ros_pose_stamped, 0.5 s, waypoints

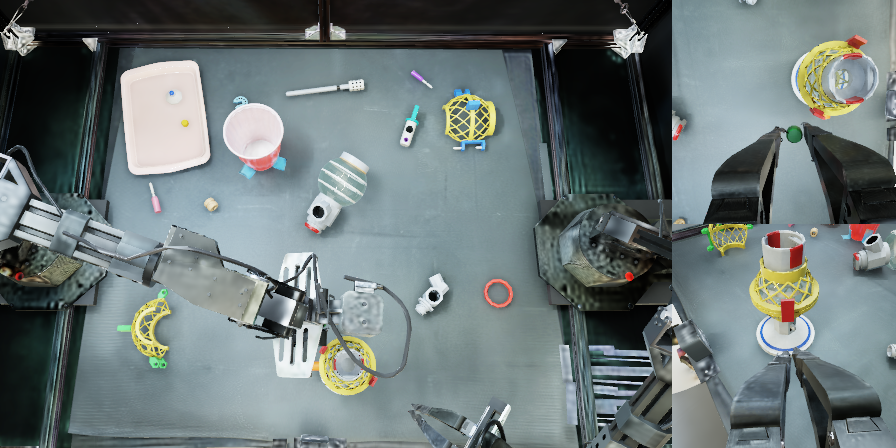R -258 -139 109, 52 78 -34, 83 -56 0, 0. L -136 0 171, -2 -35 -94, -100 4 1, 12. Camera -207 -15 934, 27 -1 -96, 0 -100 1
right_pose: {position: {x: -0.2578, y: -0.1386, z: 0.1090}, orientation: {x: -0.723, y: -0.385, z: -0.506, w: 0.272}}
right_gripper: {position: 0.0000}
left_pose: {position: {x: -0.1357, y: 0.0002, z: 0.1710}, orientation: {x: 0.684, y: -0.708, z: 0.119, w: 0.131}}
left_gripper: {position: 0.0115}

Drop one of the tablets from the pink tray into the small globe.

right_pose: {position: {x: -0.2577, y: -0.1386, z: 0.1090}, orientation: {x: -0.723, y: -0.385, z: -0.506, w: 0.272}}
left_pose: {position: {x: -0.1753, y: -0.0283, z: 0.1837}, orientation: {x: 0.632, y: -0.754, z: 0.114, w: 0.141}}
left_gripper: {position: 0.0070}
